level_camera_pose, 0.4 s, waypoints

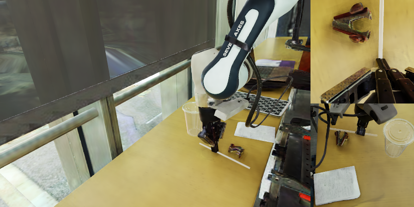R 177 465 600, 13 98 -15, -76 0 -65, 4. Camera 480, -3 41 91, 100 8 0
R544616400513598485424500435004

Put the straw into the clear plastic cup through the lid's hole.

R544581402509599495418505442000
